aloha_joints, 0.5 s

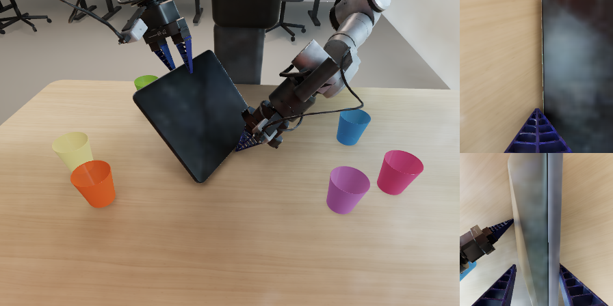R joints -40 -62 26 -122 -76 82 -7, 352 -150 196, 22 33 -92, -43 -81 -39, 49. L joints -45 27 -41 -64 78 54 91, 420 -6 12, 13 -64 -75, -38 -73 56, 0. Camera 979 -6 497, -74 -3 -67, -5 100 1
[-0.784, 0.463, -0.707, -1.113, 1.365, 0.950, 1.595, 0.00, -0.707, -1.079, 0.456, -2.126, -1.326, 1.429, -0.114, 0.48]

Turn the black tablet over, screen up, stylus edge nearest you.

[-0.785, 0.461, -0.706, -1.109, 1.376, 0.954, 1.606, 0.00, -0.974, -0.900, 0.624, -2.071, -1.192, 1.602, 0.086, 0.30]
